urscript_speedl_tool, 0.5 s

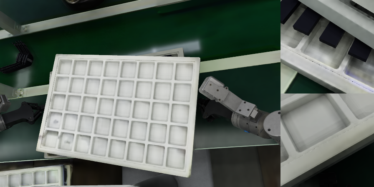R 0 691 159, -64 64 43, 56 0 83, 0. L -573 728 181, 66 61 44, 56 -1 -83, 0. Camera 755, -25 93 27, 97 26 0

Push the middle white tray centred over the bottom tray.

speedl(in_tool([0.002, 0.071, 0.010, 0.00, 0.02, 0.00]), a=5) # right
rq_move(255) # right
speedl(in_tool([0.006, 0.112, -0.074, 0.00, 0.00, 0.01]), a=5) # left
rq_move(255) # left
